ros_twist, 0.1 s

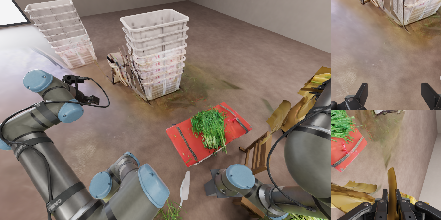R 269 -677 947, 76 -19 -62, 59 -21 78, 15. L 375 427 842, 48 2 -88, 2 -100 -2, 88. Camera -117 12 1357, 63 -1 -78, -5 -100 -3

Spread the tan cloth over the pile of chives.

right_twist: {linear: {x: 0.130, y: 0.115, z: -0.070}, angular: {x: 0.00, y: 0.01, z: 0.37}}
right_gripper: {position: 0.000}
left_twist: {linear: {x: 0.000, y: 0.000, z: 0.000}, angular: {x: 0.00, y: 0.00, z: 0.00}}
left_gripper: {position: 0.088}
